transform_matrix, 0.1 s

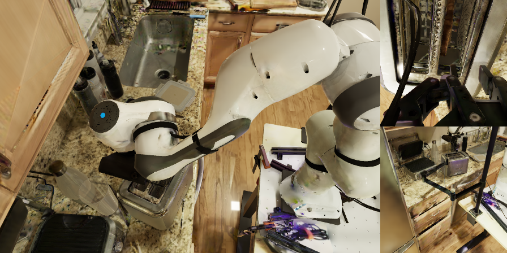R 553 71 230, -3 -26 -97, 100 -7 -1, 34. Camera 328 399 934, 13 -56 -82, -97 -23 0
matrix: 0.069 0.997 -0.028 0.553 0.964 -0.073 -0.256 0.071 -0.258 -0.010 -0.966 0.230; gripper: 0.034

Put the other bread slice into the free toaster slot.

matrix: -0.294 0.956 0.015 0.561 0.938 0.291 -0.189 0.028 -0.185 -0.042 -0.982 0.241
